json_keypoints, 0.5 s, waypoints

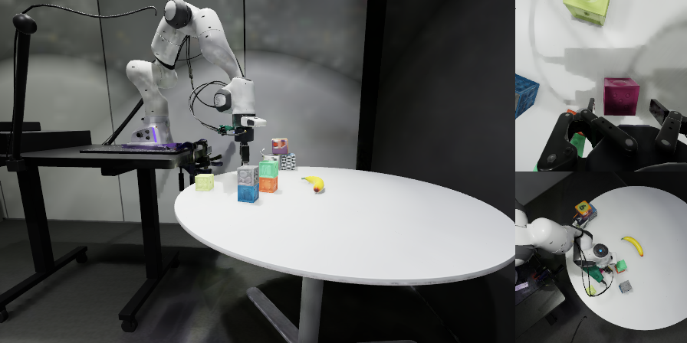R 475 -291 58, 0 0 -100, -17 99 0, 84. Camera 582 -1221 245, -6 98 -20, 100 6 0
{"arm": {"points": [475.4, -291.4, 178.2, 483.8, -341.9, 58.0, 466.7, -239.8, 58.5]}}

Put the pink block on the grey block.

{"arm": {"points": [473.8, -291.7, 150.6, 482.4, -342.8, 30.6, 465.9, -240.6, 30.6]}}
